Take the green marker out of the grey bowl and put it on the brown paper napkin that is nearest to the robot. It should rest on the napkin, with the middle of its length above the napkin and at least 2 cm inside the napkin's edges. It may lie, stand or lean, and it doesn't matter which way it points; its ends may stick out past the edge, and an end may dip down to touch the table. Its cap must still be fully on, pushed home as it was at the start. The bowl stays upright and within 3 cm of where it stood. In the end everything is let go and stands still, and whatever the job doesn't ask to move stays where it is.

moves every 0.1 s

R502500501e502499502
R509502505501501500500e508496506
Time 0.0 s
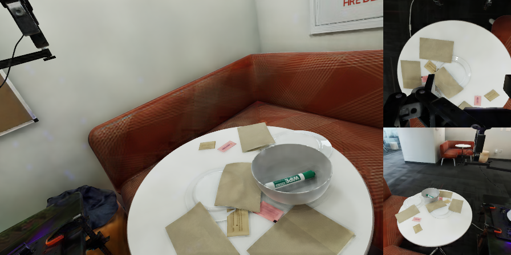C527 R437493343507599486447516584084e337424278

R520504510501502501500e518491513
R534507517503504501500e531486521
R549511523503506502500e546482530
R563516527504508503500e561480538
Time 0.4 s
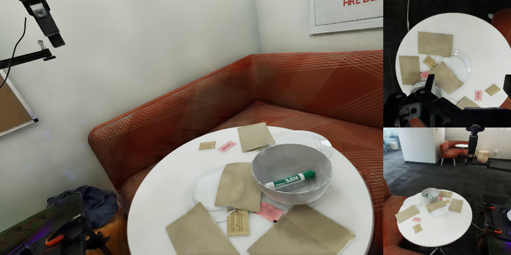C527 R445495347508599488449514585084e343422282

R576524530505510504500e574481545
R586533531505511505500e586485549
R594544530505513505500e596493551
R600554527505514505500e603502551
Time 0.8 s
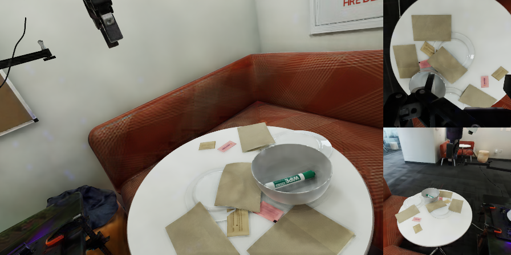C527 R464503353505600492456509589084e360417293

R604565522505515504500e607513549
R604575516505516504500e608524545
R602584509504516503500e607535540
R598591502504516502500e603545534
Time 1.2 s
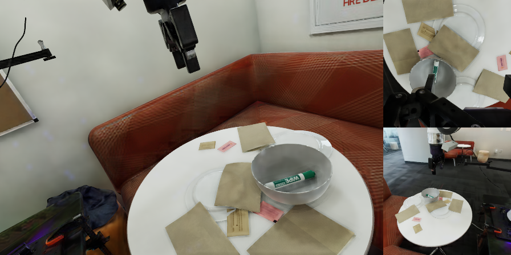C527 R495528356501600496470504595084e392423306

R591595497504516502500e597553528
R581596493504515501500e588559522
R572594488503514501500e578562517
R562588485502513500500e567561512
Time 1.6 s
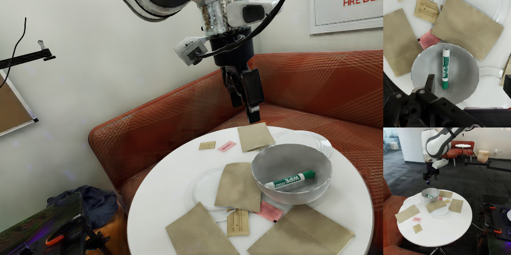C527 R516558351499600499483501599084e416438313

R553579485501512499500e556558508
R543567486501511499500e544552505
R534551490501509499500e533542504
R525533494501506499500e522530503
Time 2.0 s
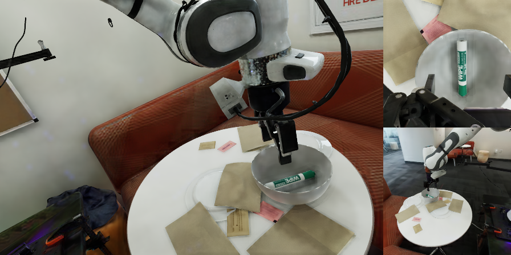C527 R526580346498600499492501600084e429451314

R518515499501504499500e512518502
R513502502501503498500
R510496503501503498500
R508495503501503499500
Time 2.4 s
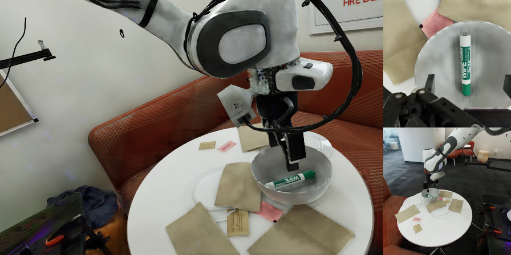C527 R529583345499600499493501600084e432455315

R506496502
R505497502
R503498501
R502500500
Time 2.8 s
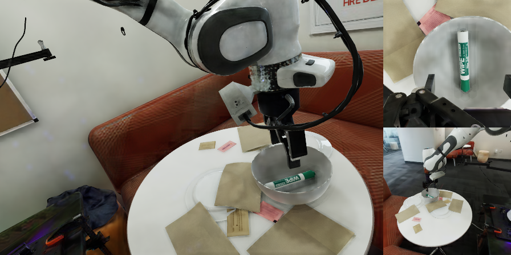C527 R530582346500600500495500600084e432455315

hold
hold
hold
hold
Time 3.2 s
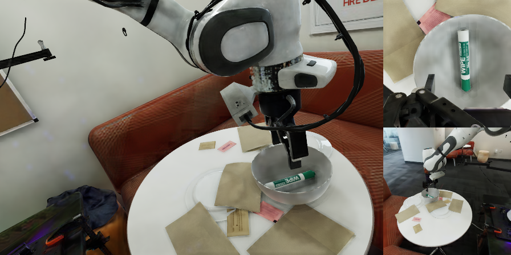C527 R530582346500600500496500600084e432456315

hold
hold
hold
hold
R501509504500498500480
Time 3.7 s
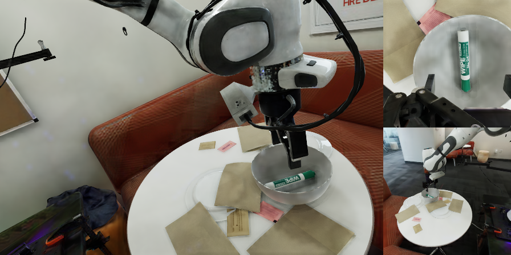C527 R530582346499600500495500600083e432456315

R503518508500496500480
R504530508500494500463
R504537506500493499474
R506538504500492499483
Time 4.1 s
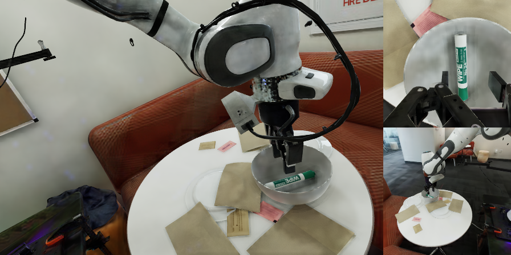C527 R529589348497600499493501600049e434460316

R507527502501493498493
R508522501501494497500
R508517501501494497500
R508515501501494497500
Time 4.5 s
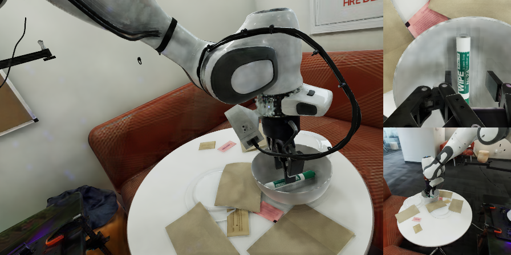C527 R529596348497600499490501600045e437465317

R507514500501494497500
R507512500501495497500
R506511500501495497500
R506511500501496497500
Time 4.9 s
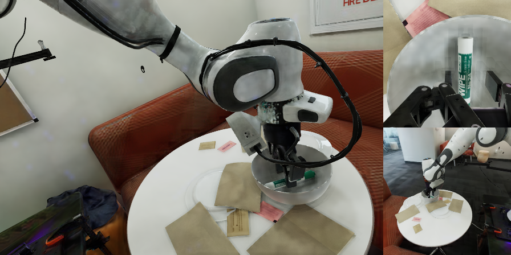C527 R529600348497600499489501599045e438467318

R506511500501496498500
R506510500501496498500
R506507500501496497500
R506505500501496497500
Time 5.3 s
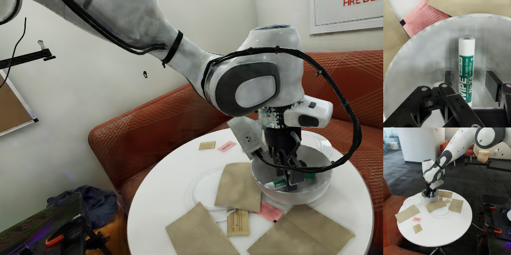C527 R530602348497600499489501599045e438469318

R506502500501496497500
R506501500501496498500
R506501500501496498500
R505501500501496498500
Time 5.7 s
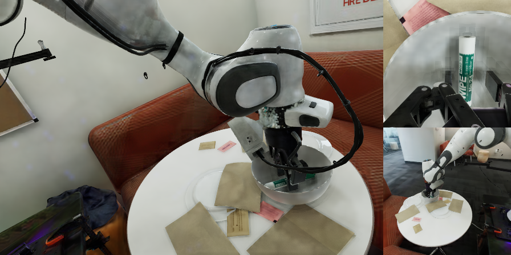C527 R530602348498600499487501599045e438469318

R504502500501497498500
R502502500
hold
hold
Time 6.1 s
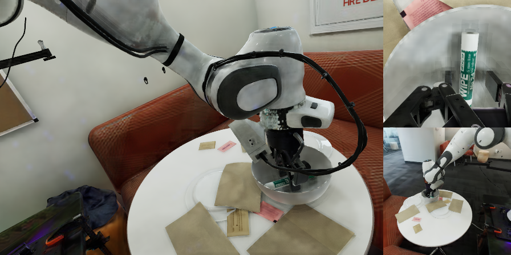C527 R531603348499600500485500599045e439470317

hold
hold
hold
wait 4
R499499499499501500460
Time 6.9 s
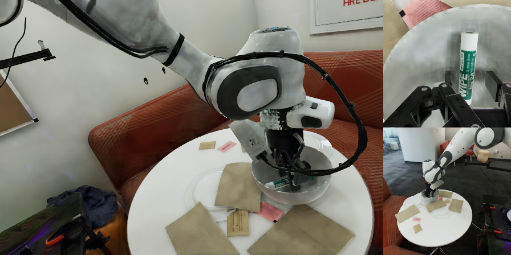C527 R531603348499600500485500599044e439470317

R499499499499501500460
R499499499499501500460
R499499499499501500467
R499499499499501500477
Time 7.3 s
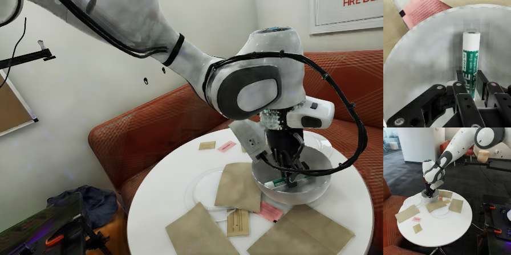C527 R531603348499600500485500599017e439470317

R499499499499501500482
R499499499499501500482
R499499499500501500482
hold
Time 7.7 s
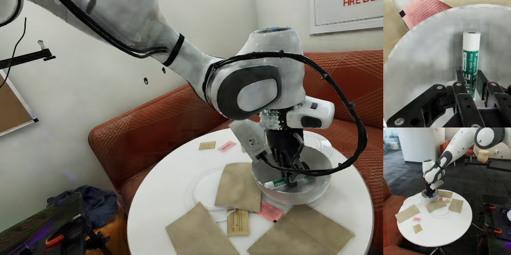C527 R531603348499600500485500599017e439470317

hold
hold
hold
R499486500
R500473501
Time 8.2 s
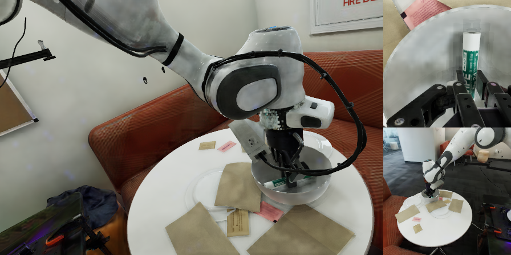C527 R531602348500600500486500599017e438468317

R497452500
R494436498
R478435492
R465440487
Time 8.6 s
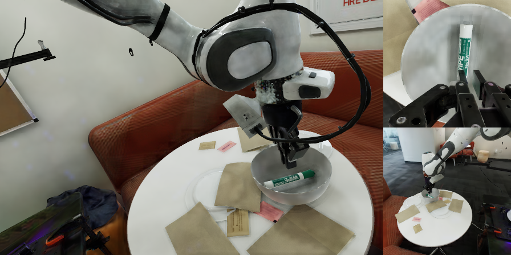C527 R531586348502600500486500599007e434459315

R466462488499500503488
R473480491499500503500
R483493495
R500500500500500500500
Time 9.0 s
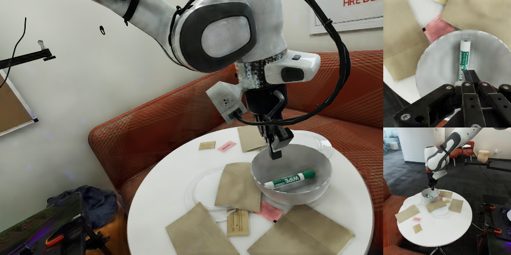C527 R525579345501600500486501599000e428449314

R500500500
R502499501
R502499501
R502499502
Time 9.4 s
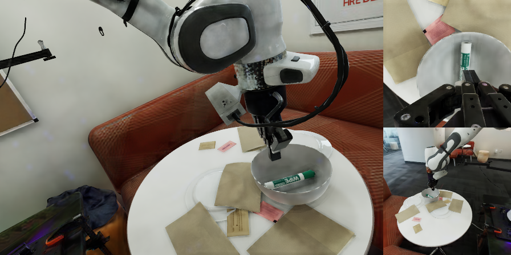C527 R524579345501600499486501599000e428449313

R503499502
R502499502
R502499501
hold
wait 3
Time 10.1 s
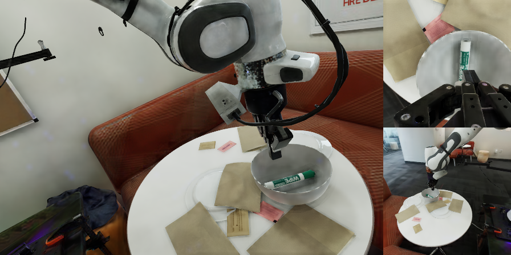C527 R525578345501600500486500599000e428449314

R511508506500499501523
R521515512500499501523
R523530513500499501540
R520543511500499502535
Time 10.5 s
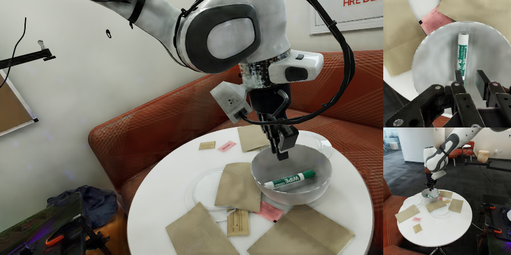C527 R528581347502600500486500599025e430452314

R516550508500499503525
R513541506500499502516
R512535505500499501507
R511529505
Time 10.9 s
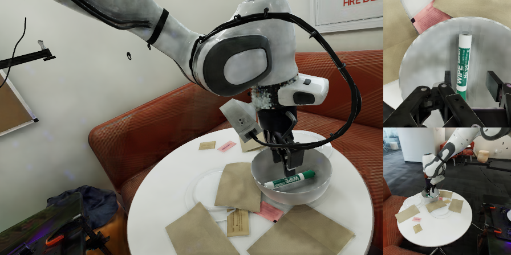C527 R529591348500600499486501599046e435460316

R510526504
R509524504
R508522503
R507520503
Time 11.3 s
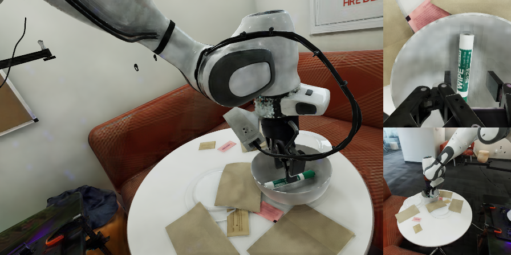C527 R530597348500600499485501599046e437464317

R507518502
R507517502
R506517502
R506516502
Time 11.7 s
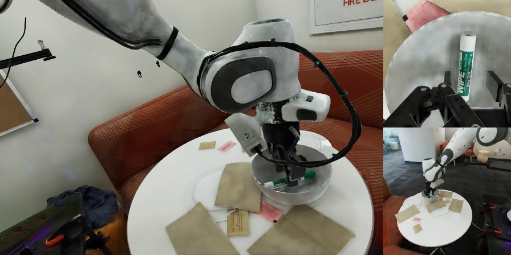C527 R530600348500600499485501599046e437466317

R506514502
R506511502
R506509502
R506507502
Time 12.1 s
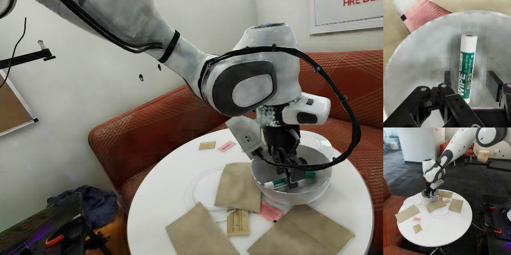C527 R530601349500600500485500599046e438468317

R506507502
R505507502
R503506501
R501503501
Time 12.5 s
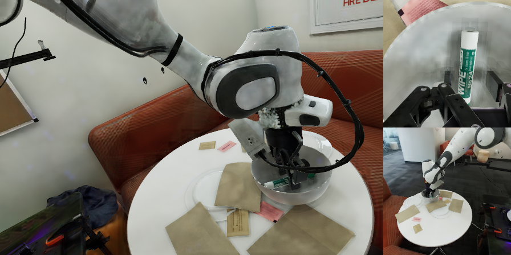C527 R532603349500600499485501599046e439469317

hold
hold
R499498500
R498498500
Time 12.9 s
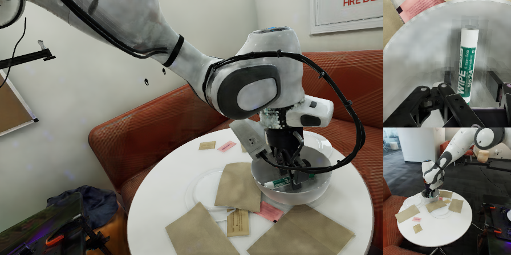C527 R532603349501600500485500599046e439470318

R498499500
R498499499
R498499499
R498499499
R498499499
R498499499
R498499499500500501460
R498499499500500501460
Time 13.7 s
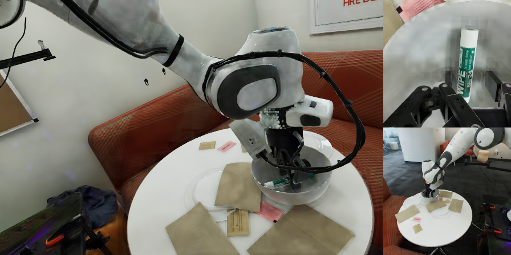C527 R532603349501600500485500599039e439470318

R498499499500500501460
R499498499500500501466
R499498500500500501476
R500498500500500500482
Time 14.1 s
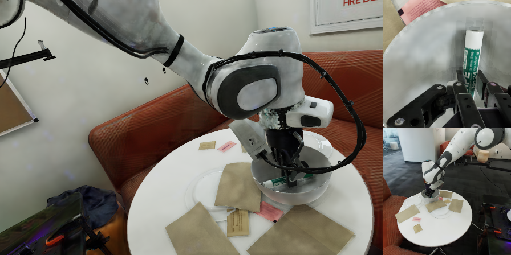C527 R531603349500600499485501599017e439470317

R500498501500500500482
R500498501500500500482
R500499500
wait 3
R500487500
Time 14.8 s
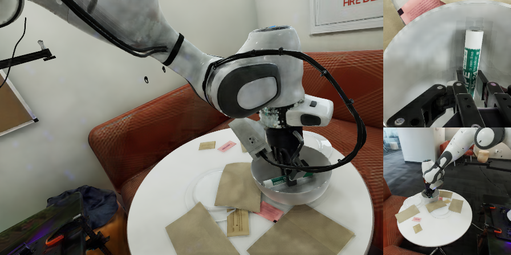C527 R532603349500600500484500599017e439469317

R500474500
R497453499
R494438497
R479438491
